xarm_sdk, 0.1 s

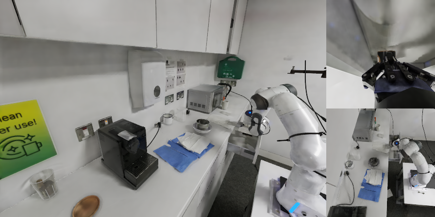R 308 -635 -107, 0 -60 -80, 100 1 -2, 19. Camera 228 786 590, 60 -72 -36, -77 -64 -1
arm.set_servo_cartesian([307.9, -634.5, -106.7, -178.9, 36.6, 91.5])
arm.set_gripper_position(183)

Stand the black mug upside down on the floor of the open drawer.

arm.set_servo_cartesian([303.4, -613.7, -140.5, -179.9, 35.2, 90.5])
arm.set_gripper_position(3)
